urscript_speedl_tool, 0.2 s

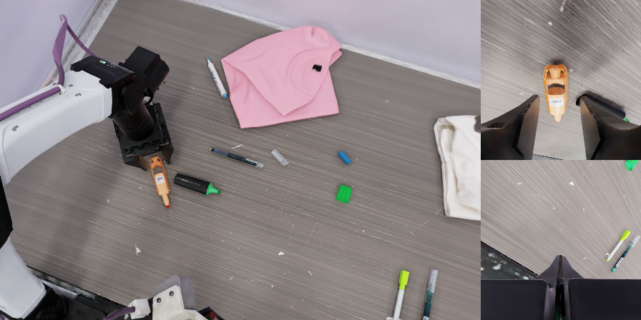R 0 581 -43, 19 74 64, 78 -51 36, 0. L -176 701 258, 1 100 3, 95 -2 32, 42. Camera 740, 0 94 34, 100 1 0

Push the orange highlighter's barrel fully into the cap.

speedl(in_tool([0.000, 0.001, 0.002, -0.02, 0.01, -0.01]), a=5) # right
rq_move(255) # right
speedl(in_tool([0.002, 0.001, 0.027, 0.00, 0.00, 0.00]), a=5) # left
rq_move(132) # left
